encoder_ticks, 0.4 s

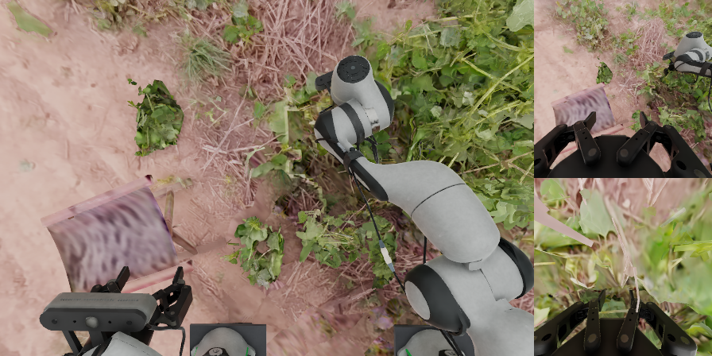R joints 16 75 7 -50 -15 116 5, 712 -77 58, -7 -15 -99, 35 -93 12, 52. L joints 3 -64 7 -160 4 123 6, 344 353 532, 47 1 -88, -1 -100 -1, 89. Camera 487 145 1055, 3 3 -100, -1 -100 -3
2229,2898,2131,1485,1873,3369,2110,52,2080,1317,2124,223,2096,3451,2120,89

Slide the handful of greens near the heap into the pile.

2178,2892,2140,1482,1955,3266,2220,52,2080,1317,2124,223,2096,3451,2120,89
